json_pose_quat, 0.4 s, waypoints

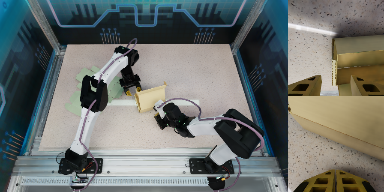R 251 -61 22, 54 49 -69, 67 -74 0, 0. L 361 64 72, -31 -22 -93, 31 -94 12, 35. Camera -167 7 946, 50 0 -86, 0 -100 0
{"right": {"position": [0.251, -0.061, 0.022], "rotation": [0.144, -0.857, -0.331, -0.369], "gripper": 0.000}, "left": {"position": [0.361, 0.064, 0.072], "rotation": [0.089, 0.970, 0.145, -0.172], "gripper": 0.035}}

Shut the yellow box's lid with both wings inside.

{"right": {"position": [0.263, -0.061, 0.039], "rotation": [0.150, -0.843, -0.298, -0.422]}, "left": {"rotation": [0.090, 0.970, 0.144, -0.172], "gripper": 0.036}}
